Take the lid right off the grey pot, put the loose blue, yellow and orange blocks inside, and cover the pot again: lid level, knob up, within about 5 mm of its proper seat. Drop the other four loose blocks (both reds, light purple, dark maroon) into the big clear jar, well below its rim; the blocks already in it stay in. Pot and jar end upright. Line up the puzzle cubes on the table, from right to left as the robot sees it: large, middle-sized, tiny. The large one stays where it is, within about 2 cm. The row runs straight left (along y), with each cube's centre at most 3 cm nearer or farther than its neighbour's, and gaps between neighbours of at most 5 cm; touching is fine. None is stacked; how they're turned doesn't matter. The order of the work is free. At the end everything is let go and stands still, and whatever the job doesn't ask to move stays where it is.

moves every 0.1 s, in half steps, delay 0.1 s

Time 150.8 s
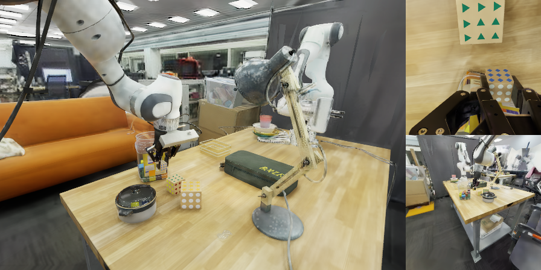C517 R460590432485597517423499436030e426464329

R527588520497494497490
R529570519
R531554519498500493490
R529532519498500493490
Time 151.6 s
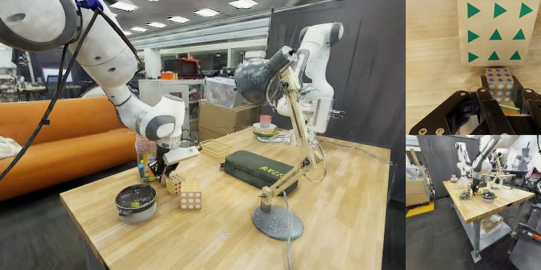C517 R460603433483597516425498434030e429474333

R526502511498500493490
R522504510498500493515
R514506507498502495515
R508506503497502497515
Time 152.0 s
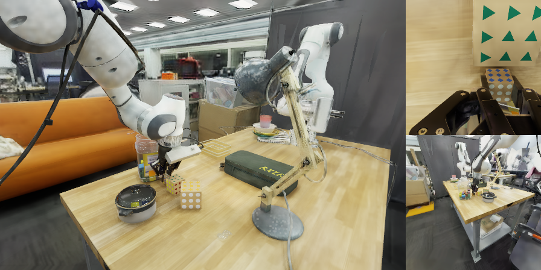C517 R463603435486598516426500433037e429475334

R502502501498504499508
hold
R499498496
R499498496
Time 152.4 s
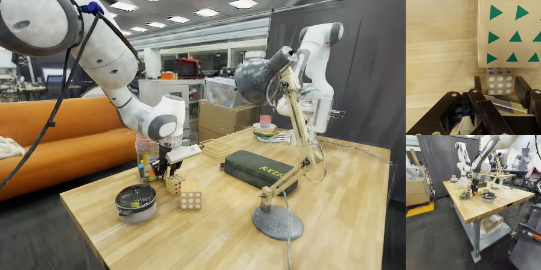C517 R464604435487598516425501434045e429476335

R498498495
R498498495
R498498495
R498498495
R498498495
R498498495
R498498495
R498498495
R498498495
R498498495
R499498497
R499496497
R499496497
R498496499
R498496499
R498496499
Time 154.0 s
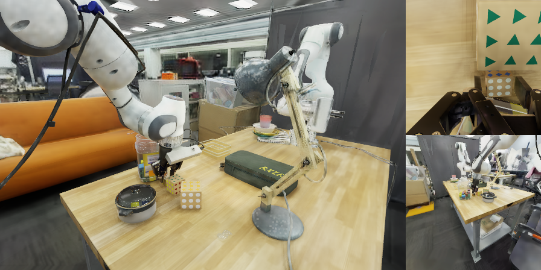C517 R464604435487598516424500434045e429476335

hold
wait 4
R501482498
R504464495
R506434494
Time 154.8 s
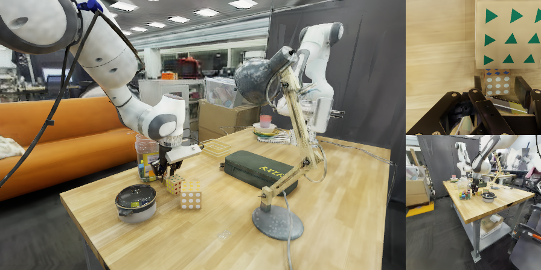C517 R464603434486598516425500434045e428475334

R505412491
R503398492500498500540
R498394493499500502540
R496406494499500502539
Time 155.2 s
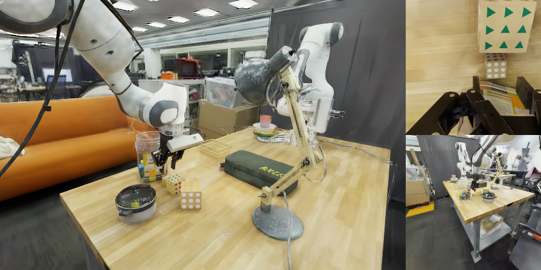C517 R465591434487598515425500434052e427469331

R493422495499500502531
R492452499501502503522
R491478501501504503513
R493496502503504503505
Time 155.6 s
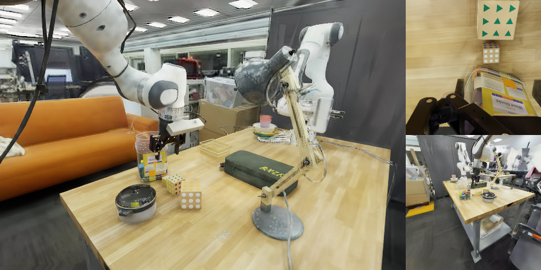C517 R465579433487598514426500433085e425462328

R492504504502504505500
R495504507503504503500
R497500509503504503500
R499500510
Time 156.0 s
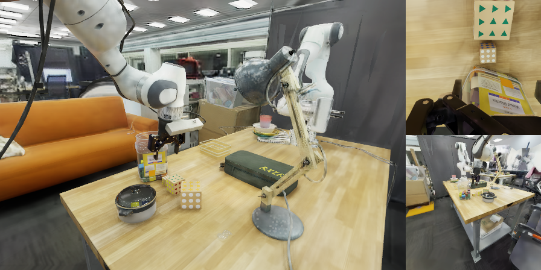C517 R465579432487598514425499433087e425461328

R499500508
R501500509
R502500507
R502500507
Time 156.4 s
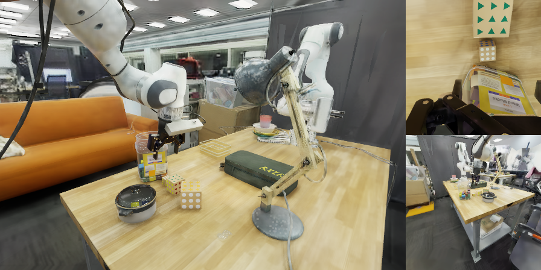C517 R464578433486598515425499434087e425461328

R502502505
R501502504
R501502504
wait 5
R504502501
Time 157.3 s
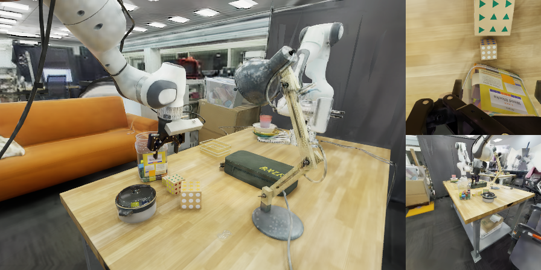C517 R464578433486598515425500434087e425461328

R504502501
R504502501
R504502501
hold
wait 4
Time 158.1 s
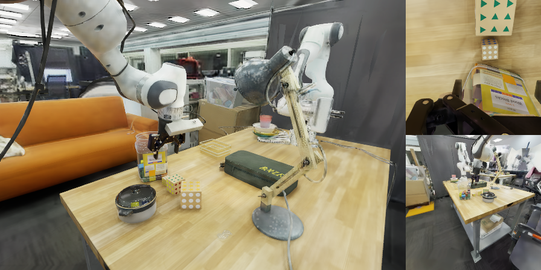C517 R464579434486598516425500434087e425462328

hold
hold
hold
